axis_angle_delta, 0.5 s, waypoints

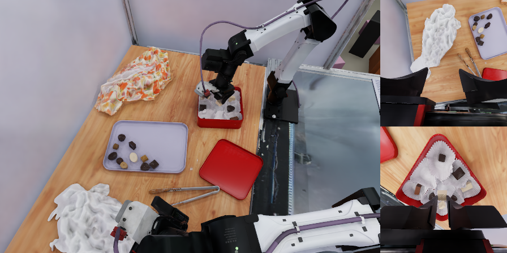R 229 -209 69, 20 27 -94, 82 -57 0, 24. L 301 368 232, 75 -12 -64, -16 -99 0, 86. Camera 192 428 817, 14 -54 -83, -97 -24 -1

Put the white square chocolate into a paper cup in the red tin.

right position: 0.0 0.2 -0.5; rotation: 0.54 0.23 0.81 0.7; gripper: 1.8
left position: 0.0 0.0 0.0
